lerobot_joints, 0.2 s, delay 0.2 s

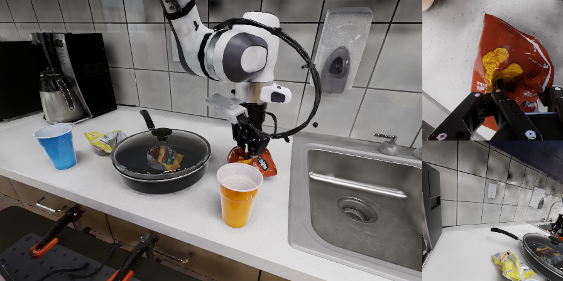R joints -18 24 -7 -125 5 149 12, 503 -243 60, 0 0 -100, 69 73 0, 41. Camera 3 -312 370, 84 29 -46, 34 -94 1
{"j1.pos": -18.4, "j2.pos": 24.2, "j3.pos": -7.2, "j4.pos": -125.4, "j5.pos": 5.0, "j6.pos": 149.1, "j7.pos": 11.9, "grip.pos": 47}

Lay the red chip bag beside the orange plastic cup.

{"j1.pos": -18.1, "j2.pos": 23.8, "j3.pos": -7.2, "j4.pos": -130.3, "j5.pos": 6.0, "j6.pos": 154.1, "j7.pos": 13.6, "grip.pos": 47}
